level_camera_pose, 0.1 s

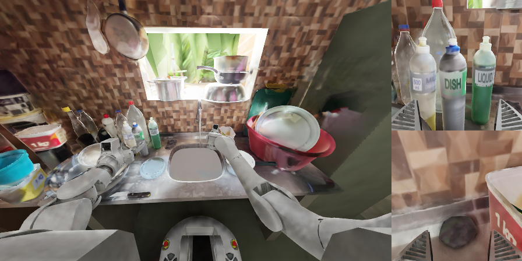R 142 498 750, 14 50 85, 98 6 -19, 80. L -351 371 491, -12 23 97, 99 1 13, 104. Base. Camera 678, 0 50 86, 100 0 0
R535625437514550585598506481080 L412593373488523597599501513104 B500500500

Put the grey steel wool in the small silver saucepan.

R536628443517550585597506477081
